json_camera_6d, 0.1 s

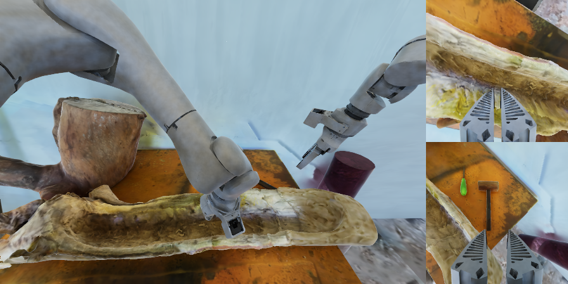R 361 76 621, -18 66 73, 66 -47 58, 59. L -1 264 560, -13 62 77, -92 22 -34, 17. Base. Camera 581, 1 -86 -50
{"right": {"position": [0.361, 0.076, 0.621], "rotation": [-0.731, -0.585, 0.351, 0.659, -0.474, 0.584], "gripper": 0.059}, "left": {"position": [-0.001, 0.264, 0.560], "rotation": [0.381, 0.752, -0.538, -0.915, 0.224, -0.335], "gripper": 0.017}, "base": [0.000, 0.000, 0.000]}

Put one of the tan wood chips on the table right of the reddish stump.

{"right": {"position": [0.361, 0.076, 0.621], "rotation": [-0.731, -0.586, 0.350, 0.659, -0.474, 0.583], "gripper": 0.060}, "left": {"position": [-0.001, 0.270, 0.562], "rotation": [0.382, 0.752, -0.538, -0.915, 0.225, -0.336], "gripper": 0.017}, "base": [0.000, 0.000, 0.000]}
